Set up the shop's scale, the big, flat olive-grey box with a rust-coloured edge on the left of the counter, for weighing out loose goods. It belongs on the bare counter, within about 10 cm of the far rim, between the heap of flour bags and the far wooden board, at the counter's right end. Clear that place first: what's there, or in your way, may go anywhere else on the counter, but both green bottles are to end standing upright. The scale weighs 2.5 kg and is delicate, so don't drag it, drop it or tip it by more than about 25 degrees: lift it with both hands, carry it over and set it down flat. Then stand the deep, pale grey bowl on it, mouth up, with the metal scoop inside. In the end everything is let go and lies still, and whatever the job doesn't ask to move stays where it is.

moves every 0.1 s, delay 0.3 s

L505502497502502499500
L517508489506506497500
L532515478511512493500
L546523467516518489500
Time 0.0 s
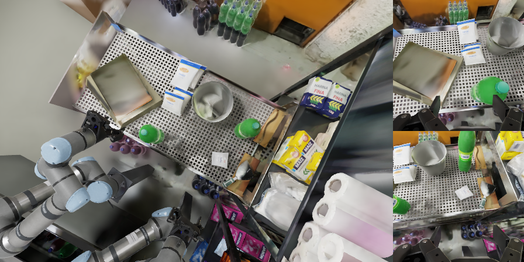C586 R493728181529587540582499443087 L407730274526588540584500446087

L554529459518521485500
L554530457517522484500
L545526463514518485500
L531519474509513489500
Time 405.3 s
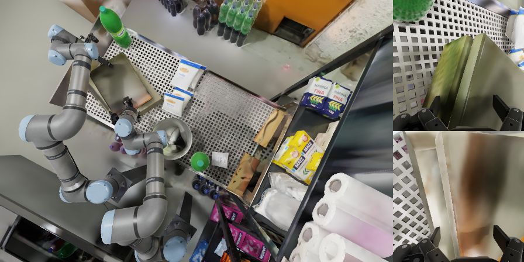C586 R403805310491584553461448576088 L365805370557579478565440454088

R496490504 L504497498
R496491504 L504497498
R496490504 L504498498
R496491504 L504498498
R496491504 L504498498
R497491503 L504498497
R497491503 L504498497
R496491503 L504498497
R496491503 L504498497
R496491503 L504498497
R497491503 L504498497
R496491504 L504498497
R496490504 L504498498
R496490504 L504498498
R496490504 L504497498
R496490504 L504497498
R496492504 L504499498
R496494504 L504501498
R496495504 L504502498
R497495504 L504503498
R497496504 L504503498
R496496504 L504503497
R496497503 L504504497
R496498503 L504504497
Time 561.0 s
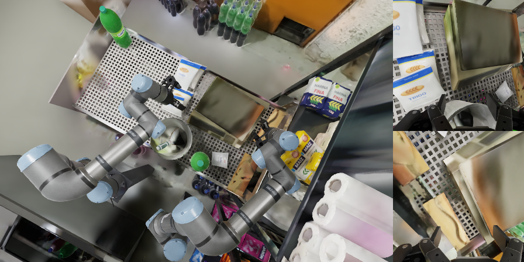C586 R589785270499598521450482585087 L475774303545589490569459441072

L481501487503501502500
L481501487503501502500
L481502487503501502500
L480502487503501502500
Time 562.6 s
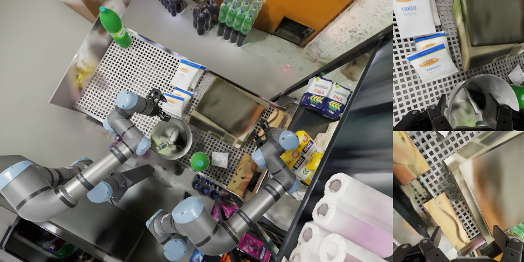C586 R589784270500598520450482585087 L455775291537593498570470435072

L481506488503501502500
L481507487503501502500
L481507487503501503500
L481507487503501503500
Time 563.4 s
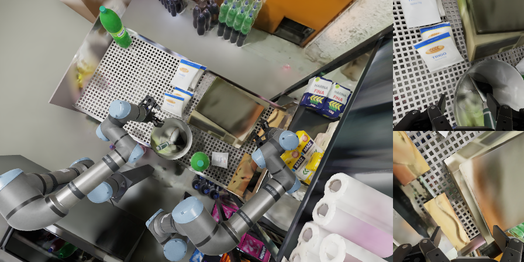C586 R589785270500598520450482585087 L446777285534594502570475433072

L490508493502500501495
L491509494502500502495
L493510494
L494509495
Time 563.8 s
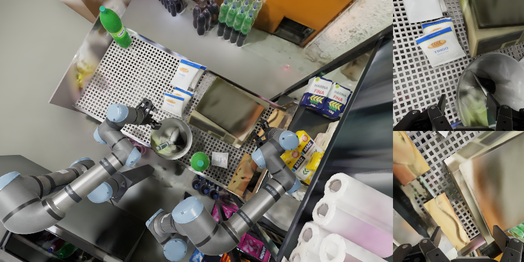C586 R589785270500598520450482585087 L442779283533594503570478432072

L494509495502501501500
L495508496
L495508496
L496507497
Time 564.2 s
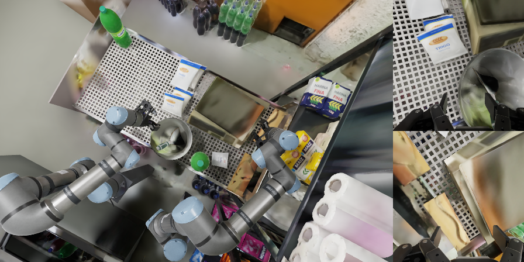C586 R589785270500598520450482585087 L440781281532595504570480432066

L496506497501500501500
L496506497
L497505497
L497505497
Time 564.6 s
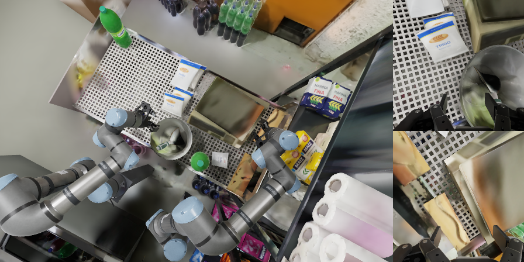C586 R589785270500598520450482585087 L439783280531595505570481431066

L497504498501500501500
L498504498
L498504498
L498504498
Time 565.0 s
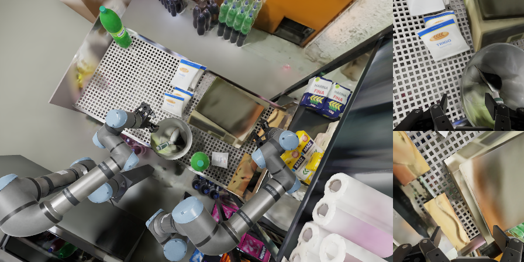C586 R589785270500598520450482585087 L438784280531595506570481431066

L498504498
L498504498
L498504498501501501500
L498504498
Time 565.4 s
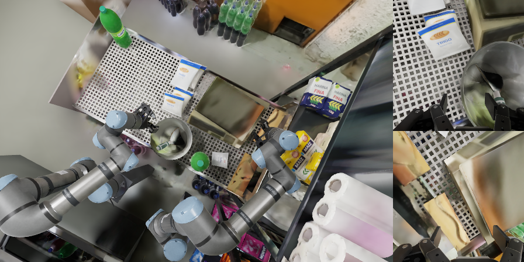C586 R589785270500598520450482585087 L437785279530595506570482431066

L497504498
L498504498
L498503498
L499502499
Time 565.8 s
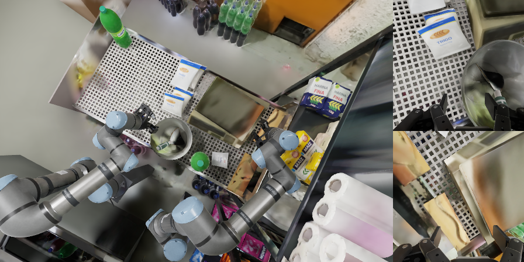C586 R589785270500598520450482585087 L437785279530595506570483430066

hold
hold
hold
L502507500500500500488
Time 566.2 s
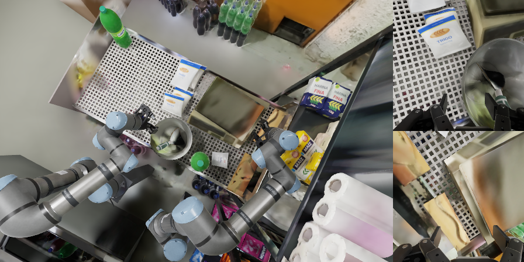C586 R589785270500598520450482585087 L436786279530595507570483430066

L504512500500500500488
L505517501500500500488
L506521501
L507523502500500500495
L506519501
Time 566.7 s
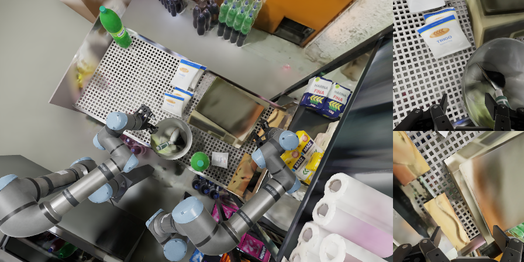C586 R589785270500598520450482585087 L436786279530595507569483430066

L506520501500500500488
L506520501500499500488
L506522502500499500488
L507523502
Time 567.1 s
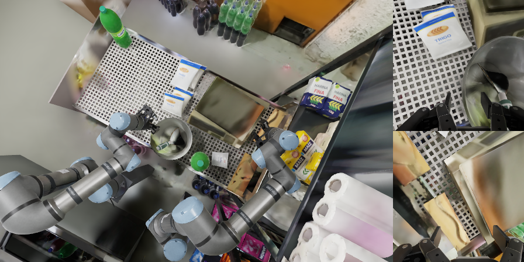C586 R589785270500598520450482585087 L438792279530595507569483430054

L507524502500500500495
L506519501
L505516501
L504512501
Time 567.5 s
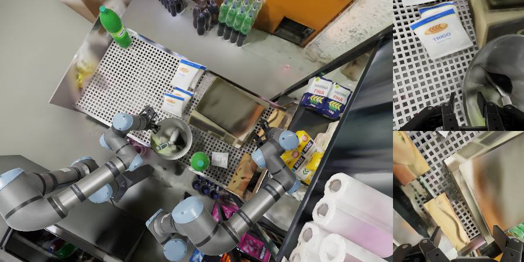C586 R589785270500598520450482585087 L440797280530595507570483430042

L503510501500500501460
L502509501500500501460
L502507500500500500460
L501505500
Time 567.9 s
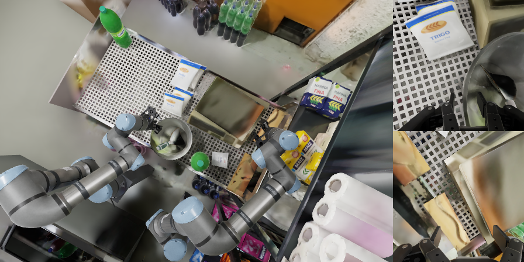C586 R589785270500598520450482585087 L441801280530595507569483430042

L501503500499500500467
L500502500499499500481
L500502500499499500491
L500501500499499500495
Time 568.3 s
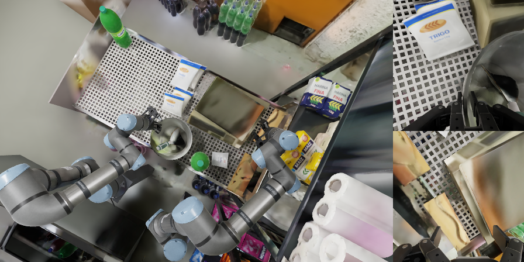C586 R589785270500598520450482585087 L441802280530595507569484430014

L500495500500500500495
L500489500500500500495
L500483500
L500478500
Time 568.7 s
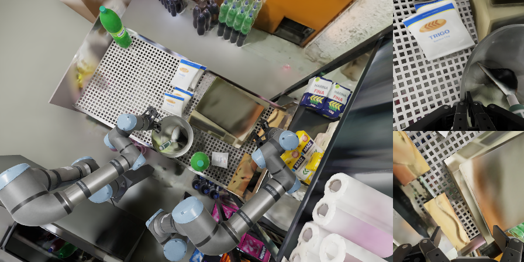C586 R589785270500598520450482585087 L442802280530595507570483430005

L500475501
L500474500
L501476500
L501476501
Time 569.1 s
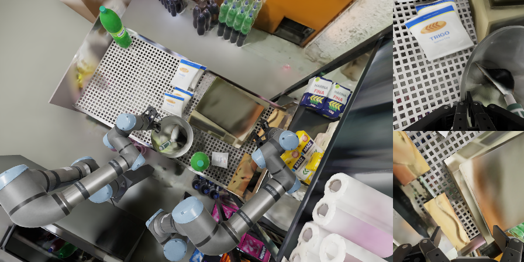C586 R589785270500598520450482585087 L441800280530595507570483430005

L501475501
L501474501
L500474500
L500474500
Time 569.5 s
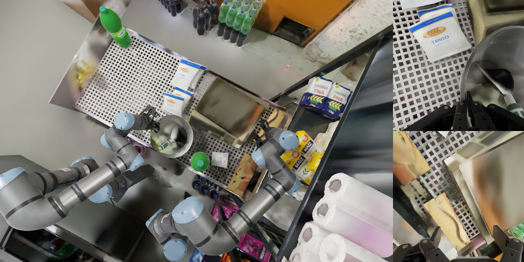C586 R589785270500598520450482585087 L441794280530595507570483430005

L500473500
L500475500
L501475501
L501475501
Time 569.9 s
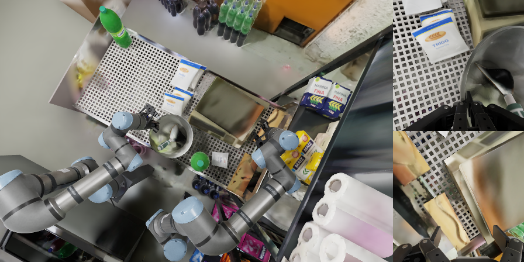C586 R589785270500598520450482585087 L441788280530595507570483430005

L501475501
L500474500
L500474500
L500473500
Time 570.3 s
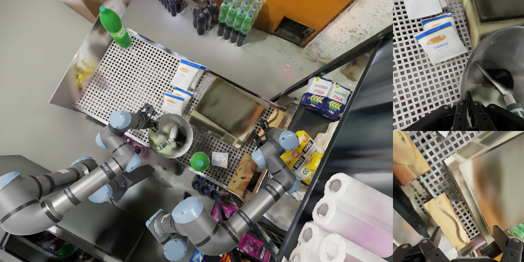C586 R589785270500598520450482585087 L441783280530595507570483430005

L500475500
L500481500
L501487501
L501492501
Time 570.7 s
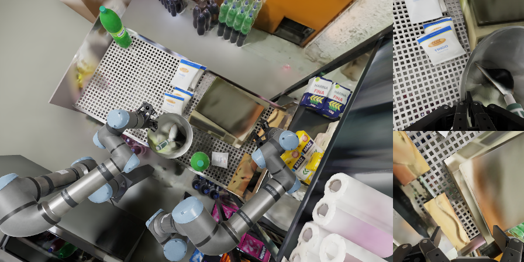C586 R589785270500598520450482585087 L441778280530595507570483430005

L501495501
L500497500
L500497500
L500498500
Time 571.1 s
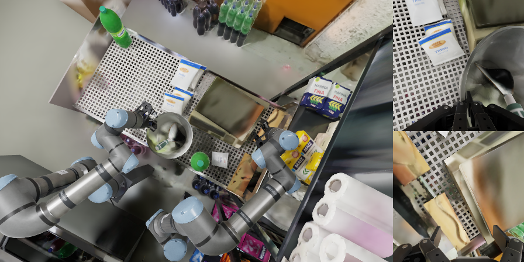C586 R589785270500598520450482585087 L441774280530595507570483430005

hold
hold
hold
hold
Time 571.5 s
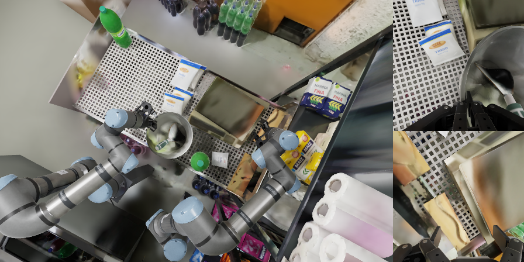C586 R589785270500598520450482585087 L441773280530595507570483430005

hold
L503499502
L512494508
L525487517
L542481527
L559475538
L575471547
L589470555
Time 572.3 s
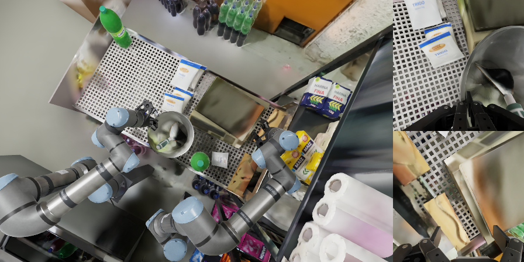C586 R589785270500598520450482585087 L444771282530595507569483430005

L600471560
L609476562
L614482562
L588489547
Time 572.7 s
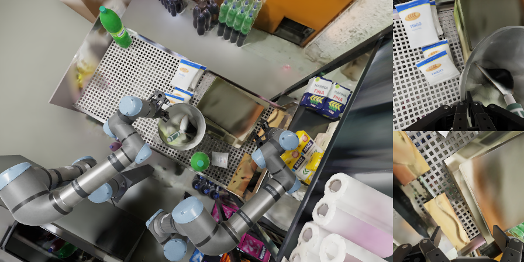C586 R589785270500598520450482585087 L458765291530595507569483430005

L588495545
L587501542
L591507542
L591512540
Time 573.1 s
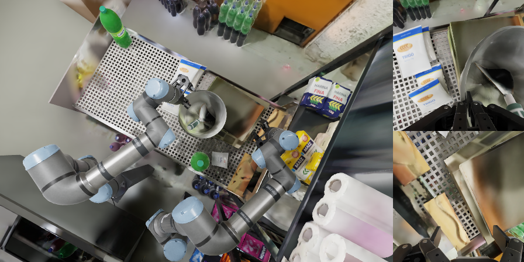C586 R589785270500598520450482585087 L483759306530595507569483430005

L585516536
L574518530
L560517523
L543514516
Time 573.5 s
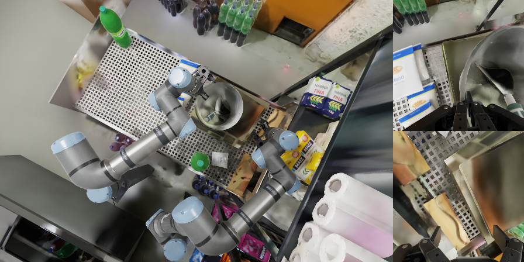C586 R589785270500598520450482585087 L507759317530595507569483430005

L528511510
L516507506
L508505503
L504504501
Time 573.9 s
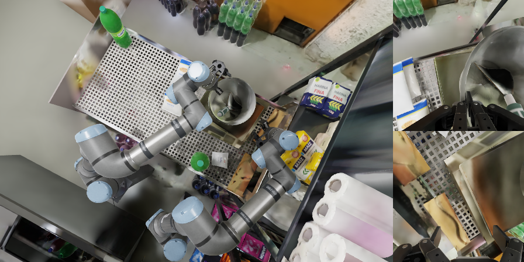C586 R589785270500598520450482585087 L521762323530595507569483430005

L502503501
L501503500
L501502500
hold
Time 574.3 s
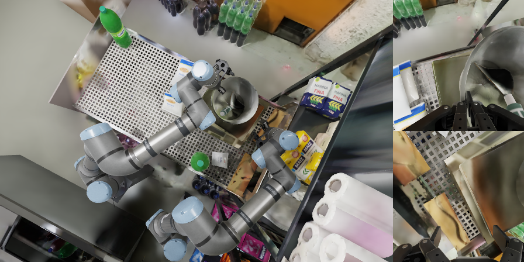C586 R589785270500598520450482585087 L525763324530595507569483430005

hold
hold
hold
hold
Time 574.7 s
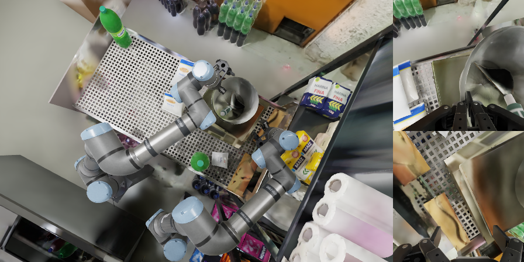C586 R589785270500598520450482585087 L525764324530595507570483430005

L499506500
L499512500
L499518500
L500519500
L500516500
L500513500
L500511500
L500509500
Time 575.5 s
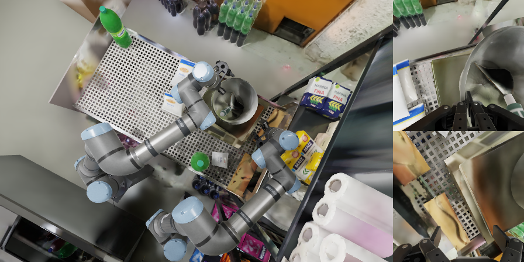C586 R589785270500598520450482585087 L525767324530595507570483430005

L499508500500500501527
L499506500500500501527
L499505500500500501527
L500504500500500500527
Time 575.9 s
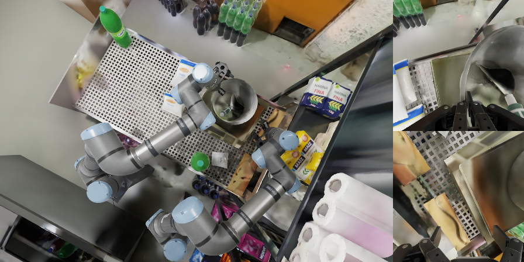C586 R589785270500598520450482585087 L525770324530595507570483430005

L500503500500500500520
L500502500500500500506
L498496500500500500512
L496490499499500500512
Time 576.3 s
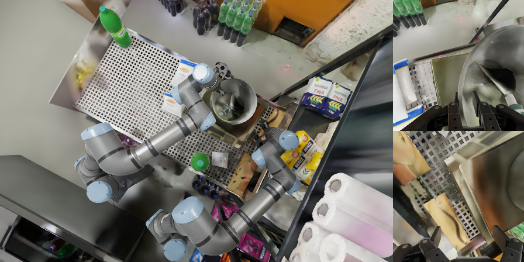C586 R589785270500598520450482585087 L525771324530595507570484430029

L494484499499500500512
L493478499500500500512
L492474499500500500505
L492473499
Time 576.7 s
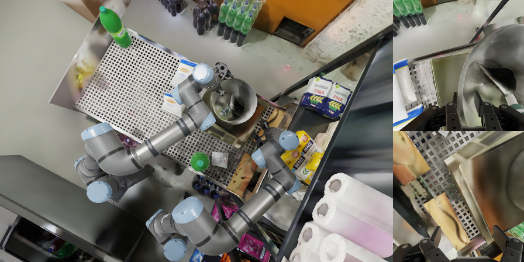C586 R589785270500598520450482585087 L525771324529595507570484430036

L493477499
L493477499500500500512
L492477499500500499512
L492475499500500499512
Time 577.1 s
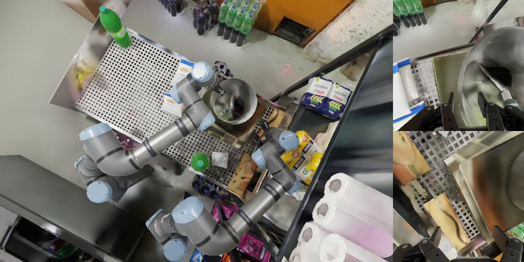C586 R589785270500598520450482585087 L524766324529595507570484430044

L492474499500500499512
L492473499500500500505
L492473499
L493477499
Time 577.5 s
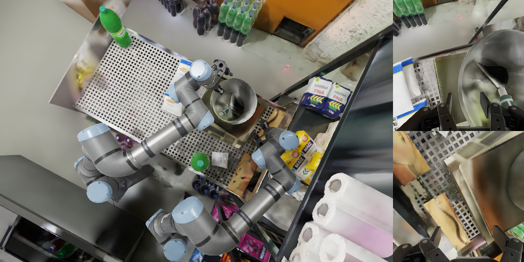C586 R589785270500598520450482585087 L522762324529595507570484430051

L494482500
L496488500
L497492501
L498494501
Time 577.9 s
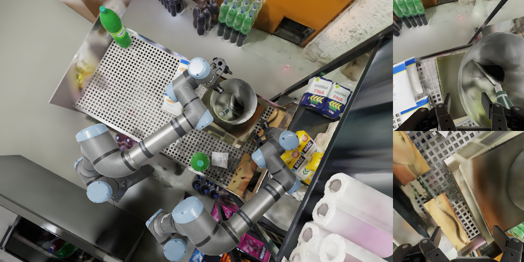C586 R589785270500598520450482585087 L521756323529596506570484430056

L498495501
L498496501
L499497500
hold
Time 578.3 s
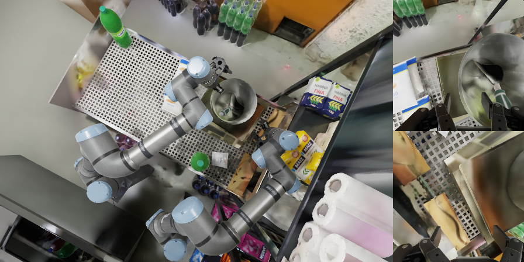C586 R589785270500598520450482585087 L520754323529596506570484430056

hold
hold
hold
hold
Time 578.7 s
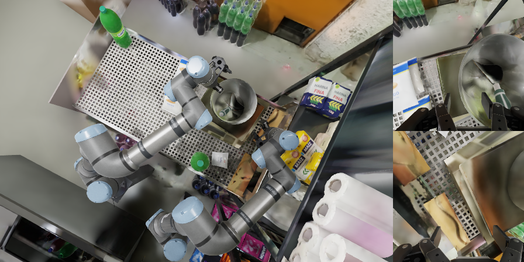C586 R589785270500598520450482585087 L520753323529595507570484430056

hold
hold
hold
hold
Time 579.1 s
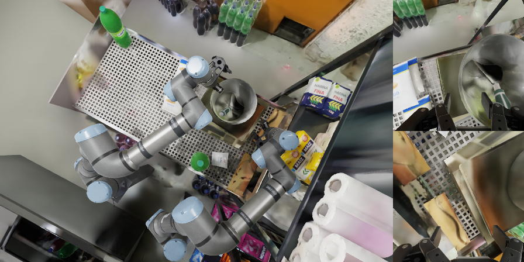C586 R589785270500598520450482585087 L520753323529595507570484430056

hold
hold
hold
hold
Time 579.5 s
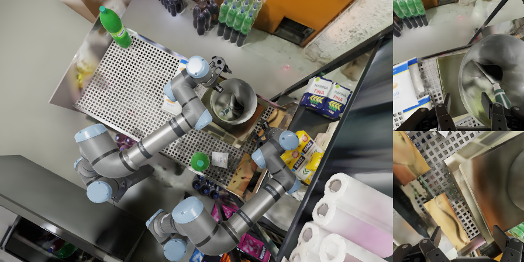C586 R589785270500598520450482585087 L520753323529595507570484430056

hold
hold
hold
hold
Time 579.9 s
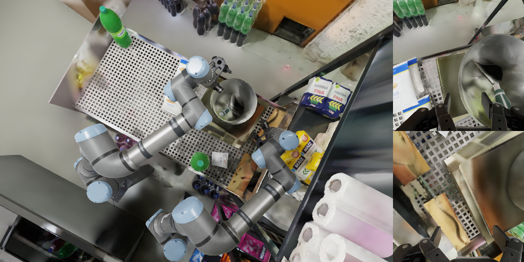C586 R589785270500598520450482585087 L520753323529595507570484430056

done
